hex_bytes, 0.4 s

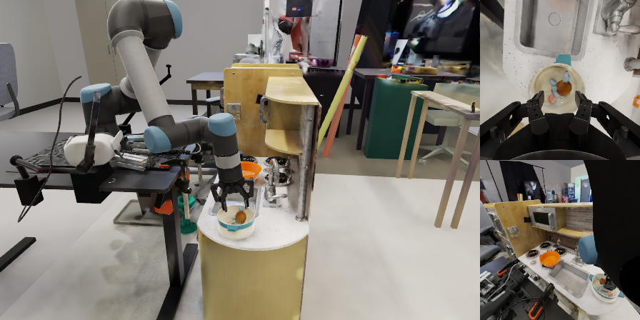R -15 507 869, 13 99 7, 99 -13 3, 57. Camera 601, 0 37 93, 100 0 0

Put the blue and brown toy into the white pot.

8497325F0800800800000
